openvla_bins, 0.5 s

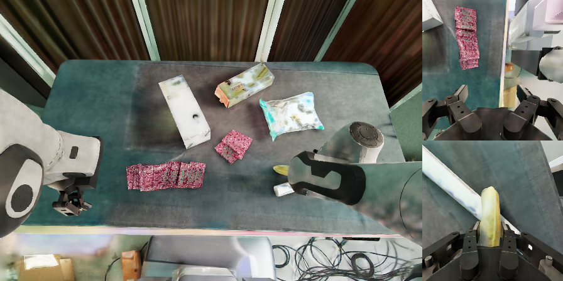R 327 122 810, 1 42 91, -53 77 -35, 35. L -276 103 557, 1 44 90, 2 90 -44, 85. Camera 856, 0 -41 -91

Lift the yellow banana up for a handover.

128 128 126 128 128 128 104 128 128 128 128 128 128 248
